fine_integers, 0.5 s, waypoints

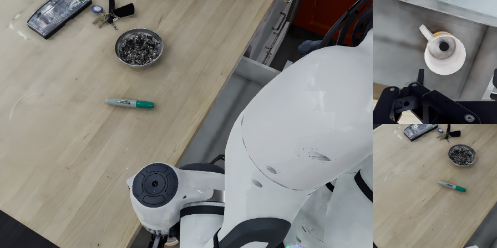R 279 210 -9, 0 1 -100, -38 92 1, 88. Camera 153 297 819, 27 -37 -89, -81 -59 0
27944,21043,-925,-6128,30804,187,8800

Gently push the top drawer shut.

27111,19530,-454,-6282,30735,-146,8800
